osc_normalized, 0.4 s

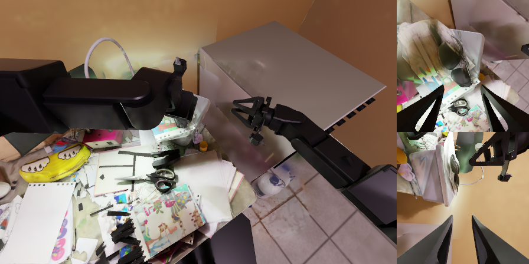R 542 -101 164, 43 90 -5, 2 5 100, 35. L 508 77 191, 37 -12 -92, -30 -95 0, 69. Base. Camera 218 24 564, 50 -1 -86, -1 -100 1

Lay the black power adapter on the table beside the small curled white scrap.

[0.000, 0.000, 0.000, 0.000, 0.000, 0.000, 0.30, 0.093, -0.004, -0.265, 0.034, 0.053, 0.085, -0.37, 0.000, 0.000, 0.000]
